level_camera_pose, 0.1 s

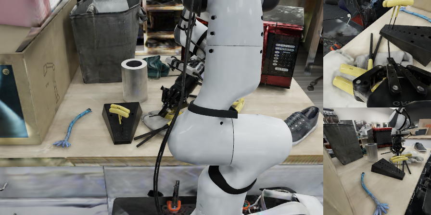R 4 636 979, -61 63 -47, -61 1 79, 4. Camera 687, 0 53 85, 100 0 0
R501659495439563453439501579004

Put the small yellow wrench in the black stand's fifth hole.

R500651494439563453435493575000
